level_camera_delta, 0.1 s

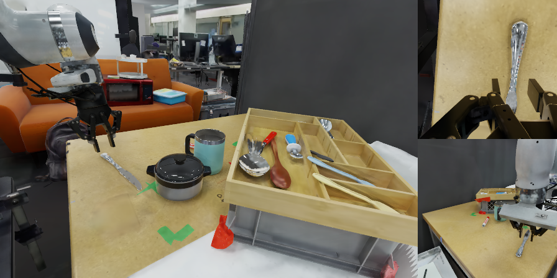R -282 292 530, 20 97 -14, 69 -4 72, 39. Camera 354, 3 43 90, 100 -7 0

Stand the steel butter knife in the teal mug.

R511522507495499502501
